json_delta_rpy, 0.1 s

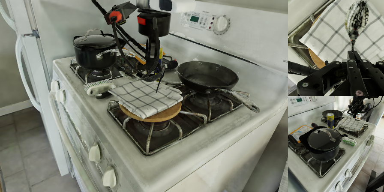R 535 -29 124, -1 -1 -100, 67 74 -1, 5. Camera 228 -377 351, 54 65 -53, 79 -62 4

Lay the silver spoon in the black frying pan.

{"arm": {"position": {"x": -0.1, "y": -0.1, "z": -0.3}, "grip": 0.00}}
